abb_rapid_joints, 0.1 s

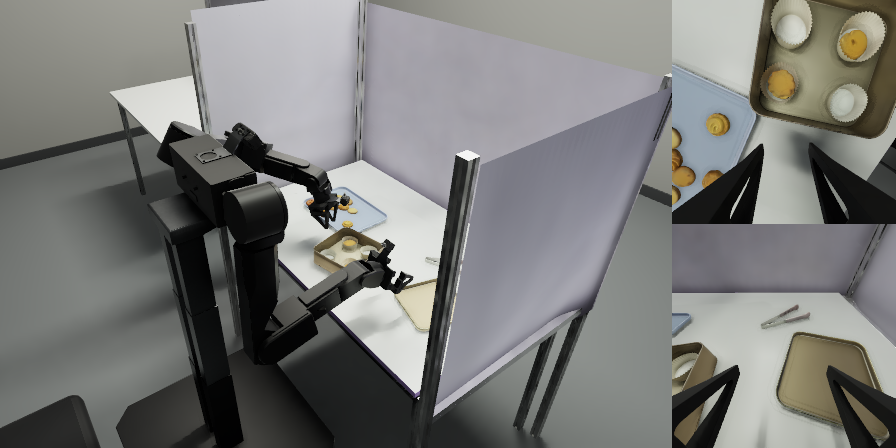R joints 4 5 -1 -105 -5 -1 31, 446 -225 106, 94 0 -35, 0 -100 0, 99. L joints 55 -39 -79 90 61 -12 -63, 439 131 87, 13 -25 -96, -90 -44 -1, 50. Camera -396 -1059 1075, 49 67 -56, 81 -59 0
T_ROB_R: MoveAbsJ [4.2,4.5,-0.6,-104.6,-4.8,-0.5,31.3], vmax, fine, tool0;
T_ROB_R: g_MoveTo 99.3;
T_ROB_L: MoveAbsJ [55.5,-38.6,-78.8,90.5,60.6,-11.7,-62.9], vmax, fine, tool0;
T_ROB_L: g_MoveTo 49.6;

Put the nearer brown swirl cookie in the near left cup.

T_ROB_R: MoveAbsJ [4.0,4.8,-0.8,-104.6,-5.1,-0.4,31.4], vmax, fine, tool0;
T_ROB_L: MoveAbsJ [53.6,-40.9,-74.7,87.5,61.6,-10.8,-63.3], vmax, fine, tool0;
T_ROB_L: g_MoveTo 50.7;
